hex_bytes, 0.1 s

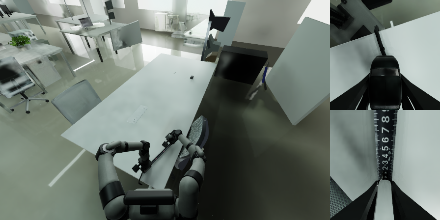R 62 1110 634, 3 100 3, -74 1 68, 22. L -168 1067 387, -17 97 -17, -73 -1 68, 42. Camera 1141, 0 72 70, 100 0 0

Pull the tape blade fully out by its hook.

8048038027FB806800CF9800800800800800800A84
